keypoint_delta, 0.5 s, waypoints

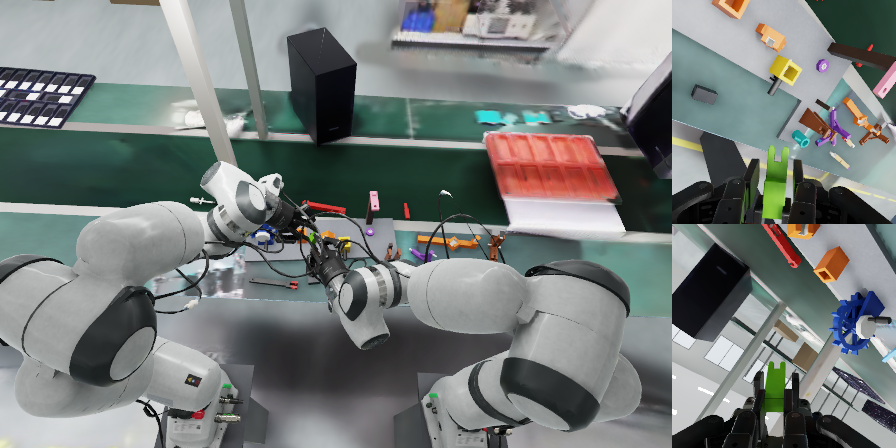R -38 907 508, -41 29 87, -67 55 -50, 18. L -50 919 537, 61 79 3, 66 -53 53, 32. Camera 1185, 2 85 53, 100 -2 0

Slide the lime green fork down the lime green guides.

R499501501486512491510492508 L486482498502498503495502499
